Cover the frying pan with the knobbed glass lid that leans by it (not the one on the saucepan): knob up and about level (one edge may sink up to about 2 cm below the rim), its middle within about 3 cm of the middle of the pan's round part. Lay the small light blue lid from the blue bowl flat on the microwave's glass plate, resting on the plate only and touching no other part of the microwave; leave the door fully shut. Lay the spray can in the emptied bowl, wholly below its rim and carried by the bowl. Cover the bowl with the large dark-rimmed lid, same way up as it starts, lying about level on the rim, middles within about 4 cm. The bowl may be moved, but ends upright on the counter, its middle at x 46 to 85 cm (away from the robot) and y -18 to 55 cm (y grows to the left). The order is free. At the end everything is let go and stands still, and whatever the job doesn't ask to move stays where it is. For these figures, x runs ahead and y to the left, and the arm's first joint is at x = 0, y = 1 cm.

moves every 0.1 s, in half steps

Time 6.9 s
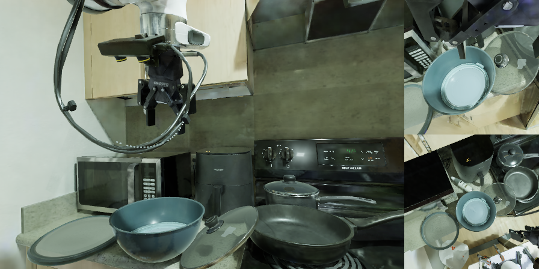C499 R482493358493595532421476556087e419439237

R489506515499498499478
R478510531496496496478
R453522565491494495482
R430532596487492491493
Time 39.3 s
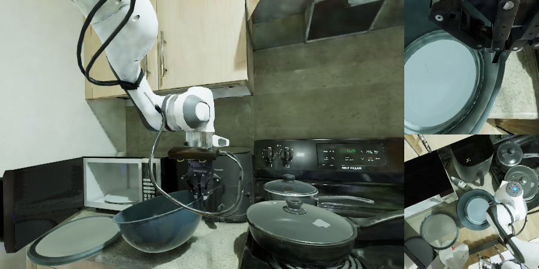C499 R500545398502600500405502532006e448432301

R485404481480504447494
R479416484480504447494
R477424490481504446494
R471430493481504446494
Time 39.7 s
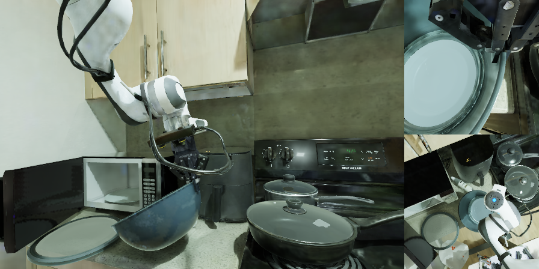C499 R497535396524597491408526531006e442430296

R469432496481504443494
R463432502481504443494
R461432508483504441494
R454432515484504443494
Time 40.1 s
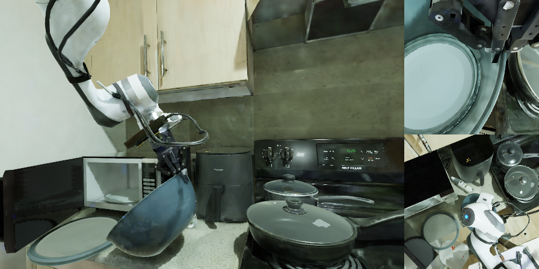C499 R488527394551584481420554526006e438430295

R450434523485504441494
R441438533485504441494
R434442543484504440494
R433450550486504444494
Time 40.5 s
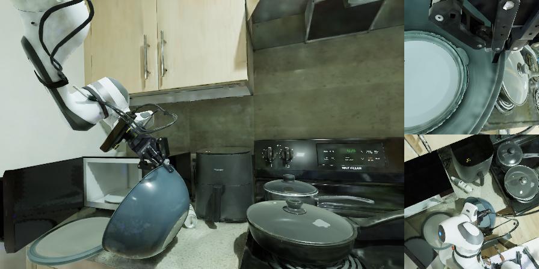C499 R477520394571566474437575520006e434431300

R435456555489502450494
R442462556490502454494
R445462553492504458494
R445462553492504458494
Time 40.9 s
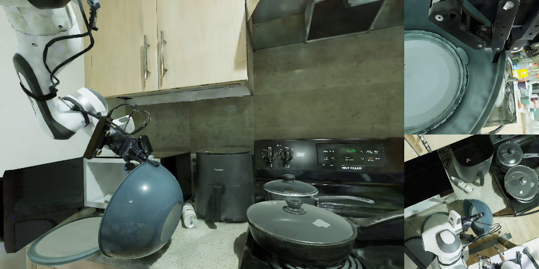C499 R467516398582548471454588513006e431435311

R441464551492504461494
R436468553492504461494
R431472553492502461494
R427474555494502459494
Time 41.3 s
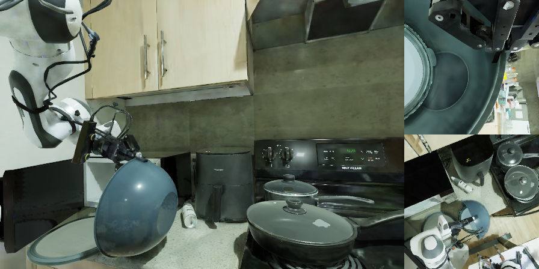C499 R457513402589532469468595508006e427441321

R424478555494504459494
R432480549495504463494
R442484547497504468494
R464486537500504476494
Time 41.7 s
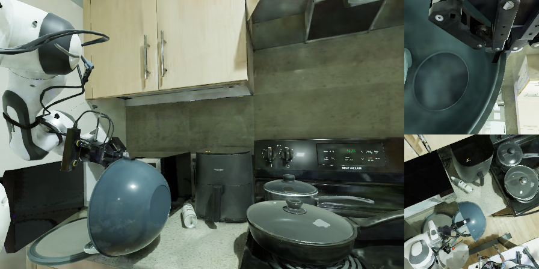C499 R446512406593518469482598502006e421449330

R485486529502506483494
R497484521504506487494
R505482518505506488494
R504480517505504491494
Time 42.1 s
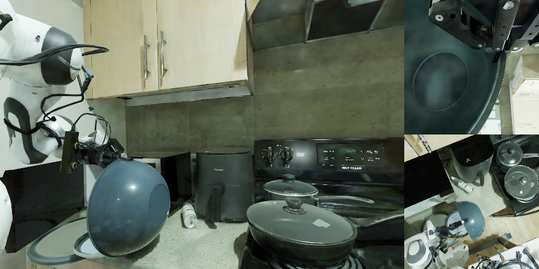C499 R445512407593515467485599502006e419452333

R502482515505502491494
R499488513504502493494
R498496509
R497502503
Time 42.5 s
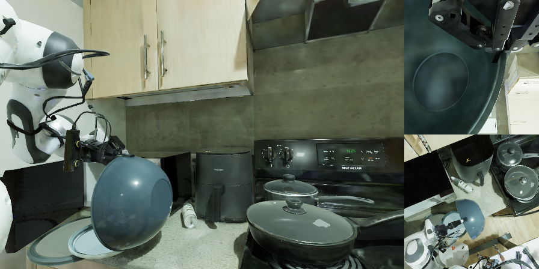C499 R446510409593512466489599504006e419454335

R499504501
hold
hold
hold
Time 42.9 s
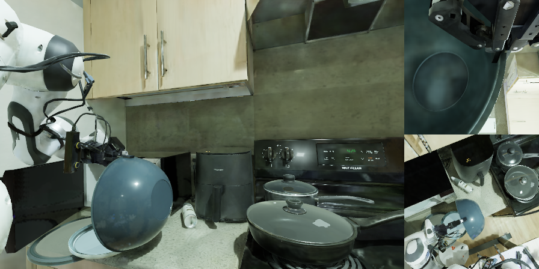C499 R445510410593512466489599504006e419454335

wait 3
R519498490500498503494
R537498485502500507494
R569498474504498514494
R597502463505498518494
R613508451509498526494
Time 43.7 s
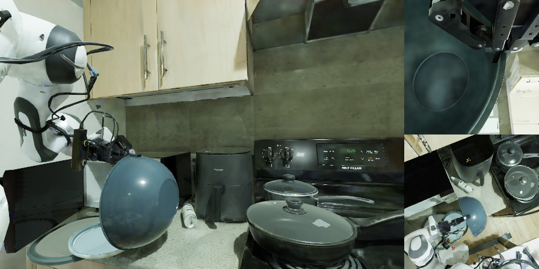C499 R453510409593515466486599507006e423451332

R619512442510498533494
R615518434514498542494
R614522430515496549494
R609530423520496553494
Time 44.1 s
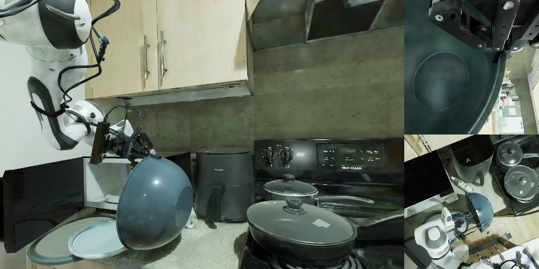C499 R471511404588533467470594514006e431441321

R609536418527498554494
R603542412531500555494
R597546410537502555494
R587550412538504556494
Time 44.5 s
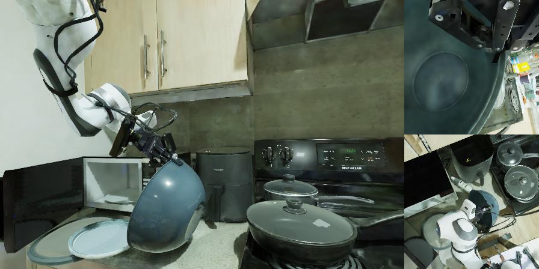C499 R486516396578555471451583526006e436433305

R580552416540506554494
R571556427541506556494
R566558438541508556494
R558560450541510556494
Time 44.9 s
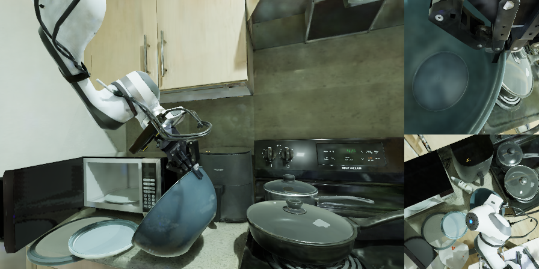C499 R500523386560577480434562542006e437429290

R553558459541512556494
R542558471540512554494
R536556478537512552494
R526554486534512549494
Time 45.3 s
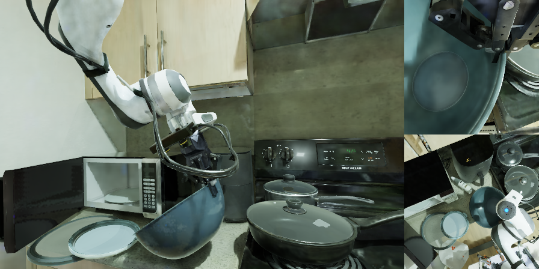C499 R509533380536593489424536555006e440428285

R522552490534512546494
R518556498531510544494
R520560502529508542494
R520564507528506544494
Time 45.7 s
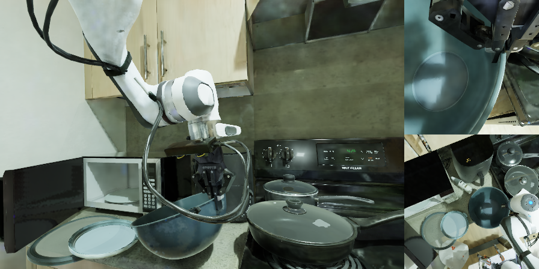C499 R511543376510600500421508561006e444429286

R520566510526506542494
R522562514525506538494
R524556519522506533494
R524546521518504524494
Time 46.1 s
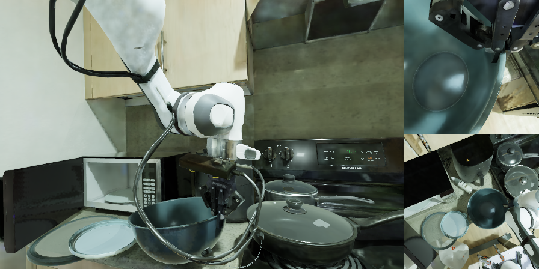C499 R511553376489599508423487562006e448430293

R522540520515504519494
R521532519513506512494
R519526515510506507494
R519518515510506504494
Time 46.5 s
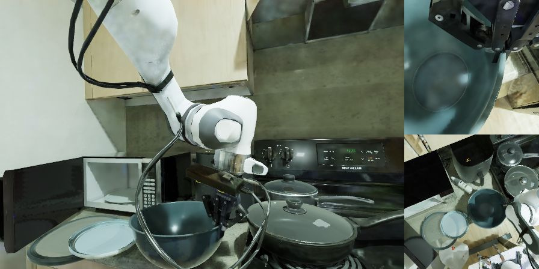C499 R511559376482598510423480561006e451432298

R521514513510506501494
R522510512508508500494
R522510509507508498494
R522508509507508498494
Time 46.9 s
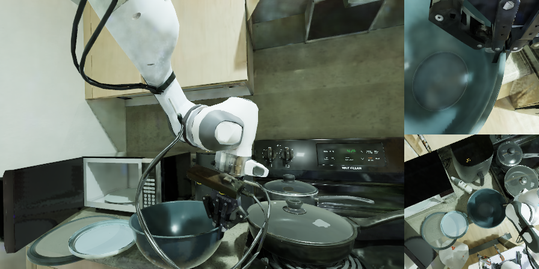C499 R511560377482598510423479561006e452432299

R522508509507508498494
R522508509507508498534
R522510509507508498534
R519508506506506500532
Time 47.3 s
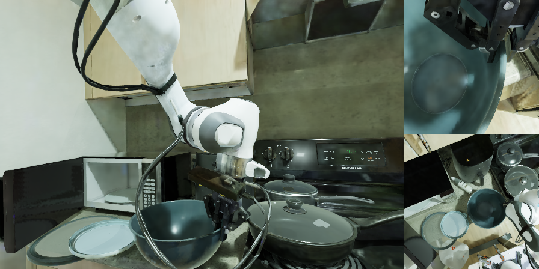C499 R512561378482598513425478562022e452433299

R514504502504504498522
R507500501503502500513
R501496501
R499496501
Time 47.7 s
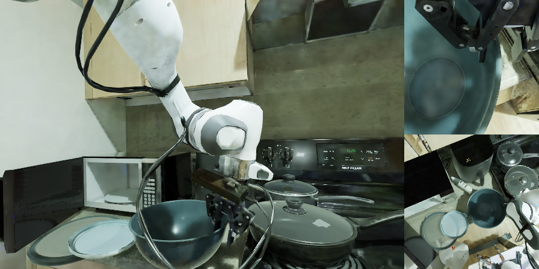C499 R514561378483597514425478563040e453433300

R497496500
R497498500
R496498499
R496498499
R496498499
R496498499
R496498499
R496498499
R496498499
R496498499
R496498499
R496498499
R496498499
R496498499
R496498499
hold
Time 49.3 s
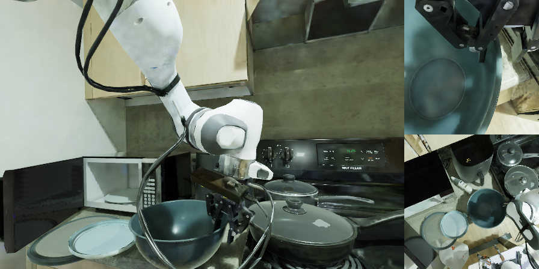C499 R514561378483597514425477563040e453433299

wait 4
R504480496
R507460493
R495426485501498501500
R486398477503498505500
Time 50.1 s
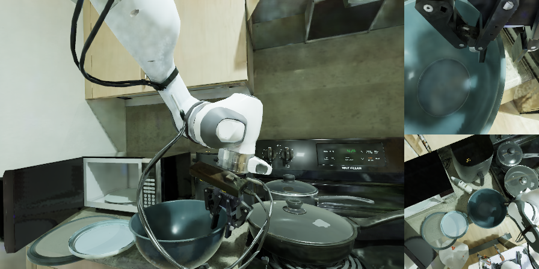C499 R512556378480597516425475561040e451432296

R442406469508494512500
R400424464514494518500
R365450462517492523500
R341468465521492527500
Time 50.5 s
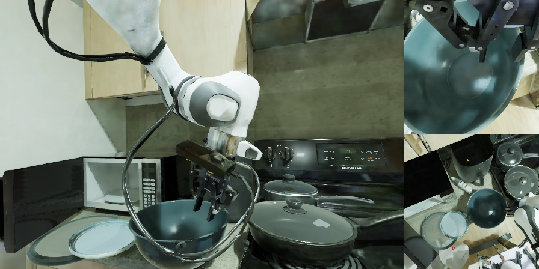C499 R498544375470593521426463557040e445429284

R333478474521496527500
R332484481523502526500
R333492495521510524500
R335498505523518523500
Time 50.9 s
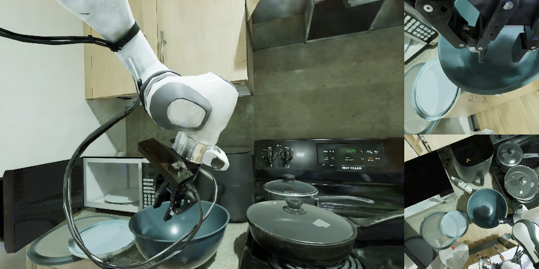C499 R472541373455584530434446552040e438428271

R342512520521530519500
R350522529517540518500
R363536533512546513500
R376544534509548514500
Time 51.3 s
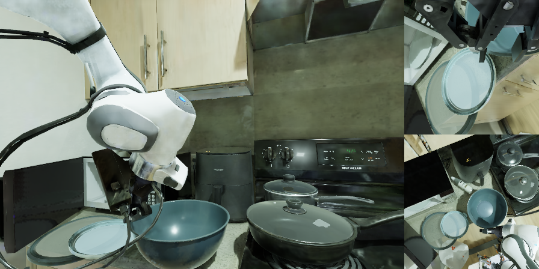C499 R447544379452574547450433555040e435429263

R404556529506544511500
R429564525505538510500
R460578523504534504500
R479592527501532501500
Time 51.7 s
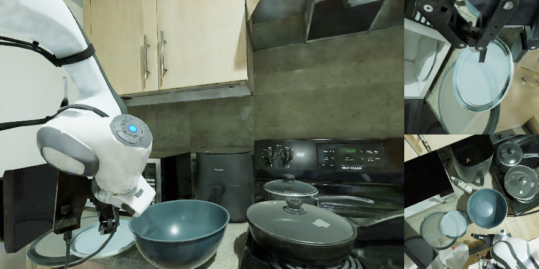C499 R433551383456567560468426559040e436428266

R492612527500530500500
R496628531499530499500
R502620534500524497500
R502608534497518497500
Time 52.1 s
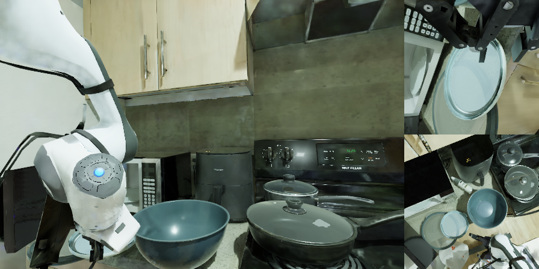C499 R430565384464563568478423560040e436428282

R506576529497512497500
R508550524496506496500
R508528518
R509516514
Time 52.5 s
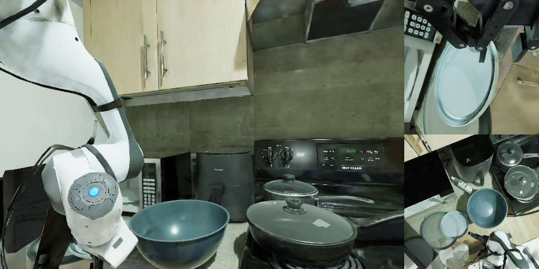C499 R430571386466564569480424561040e436429292

R508510509
R507512507
R506512505
R507512504
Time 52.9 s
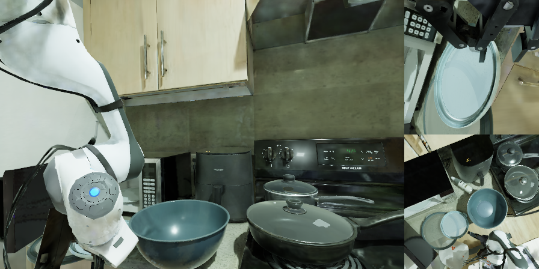C499 R430572388466564569480424561040e436429294

R507510501
R507506501
R506502500
R504498498
